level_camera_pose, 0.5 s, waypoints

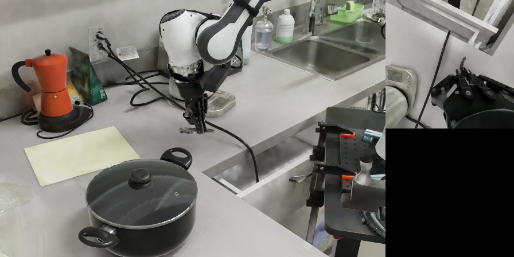R 25 687 1199, 23 97 -2, -39 7 -92, 16. Camera 751, 0 50 87, 100 0 0
R506672550523597498461507408016

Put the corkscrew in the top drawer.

R548672532549586486430530435000
